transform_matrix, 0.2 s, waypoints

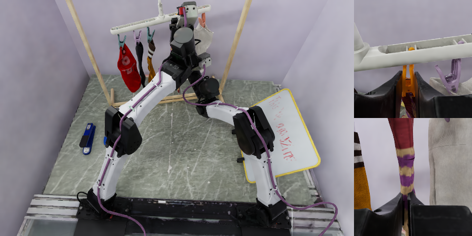R 548 47 317, 66 50 56, 60 -80 0, 4. L 564 68 436, 94 28 21, 29 -96 0, 17. Camera -126 46 831, 57 0 -82, 4 -100 3
right matrix: -0.445 0.603 0.662 0.548 -0.338 -0.798 0.500 0.047 0.830 -0.001 0.558 0.317; gripper: 0.004
left matrix: -0.203 0.288 0.936 0.564 -0.065 -0.958 0.280 0.068 0.977 -0.004 0.213 0.436; gripper: 0.017

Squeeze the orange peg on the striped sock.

right matrix: -0.442 0.604 0.664 0.549 -0.340 -0.797 0.499 0.048 0.830 -0.005 0.557 0.313; gripper: 0.000
left matrix: -0.205 0.291 0.935 0.567 -0.075 -0.957 0.281 0.066 0.976 -0.012 0.218 0.431; gripper: 0.000
